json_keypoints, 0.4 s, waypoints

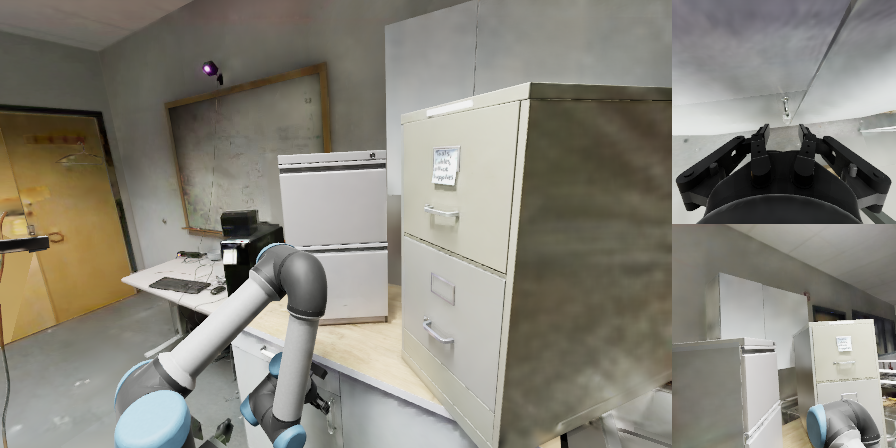R 481 -4 -167, 46 -7 -88, -15 -99 1, 47. Camera -184 -544 678, 81 53 -23, 54 -84 -5
{"arm": {"points": [425.6, 4.8, -61.5, 486.2, 28.7, -167.6, 476.5, -37.2, -167.1]}}

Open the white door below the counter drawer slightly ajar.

{"arm": {"points": [426.8, 2.4, -71.5, 486.3, 25.6, -178.3, 475.2, -39.1, -178.4]}}
